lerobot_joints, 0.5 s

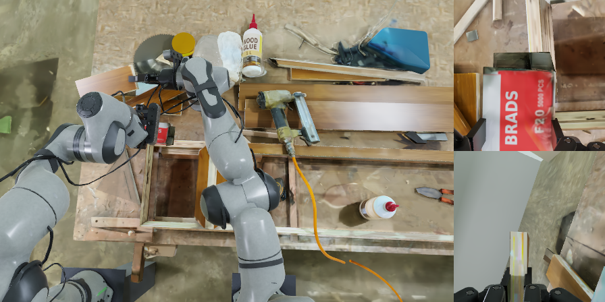R joints 13 74 13 -49 80 118 -50, 750 171 143, 6 98 -19, 32 -20 -93, 16. L joints -30 10 11 -125 -19 141 89, 545 88 179, 6 -21 -97, -99 8 -8, 67. Camera 244 -185 1323, 21 1 -98, 3 -100 0
{"right_j1.pos": 12.6, "right_j2.pos": 73.6, "right_j3.pos": 12.8, "right_j4.pos": -48.6, "right_j5.pos": 80.4, "right_j6.pos": 118.2, "right_j7.pos": -49.9, "right_grip.pos": 18, "left_j1.pos": -29.9, "left_j2.pos": 9.8, "left_j3.pos": 11.0, "left_j4.pos": -125.3, "left_j5.pos": -18.9, "left_j6.pos": 141.2, "left_j7.pos": 88.9, "left_grip.pos": 76}

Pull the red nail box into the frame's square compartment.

{"right_j1.pos": 12.6, "right_j2.pos": 73.6, "right_j3.pos": 12.8, "right_j4.pos": -48.6, "right_j5.pos": 80.4, "right_j6.pos": 118.2, "right_j7.pos": -49.9, "right_grip.pos": 0, "left_j1.pos": -33.6, "left_j2.pos": 1.5, "left_j3.pos": 8.4, "left_j4.pos": -137.5, "left_j5.pos": -15.0, "left_j6.pos": 150.0, "left_j7.pos": 78.8, "left_grip.pos": 30}
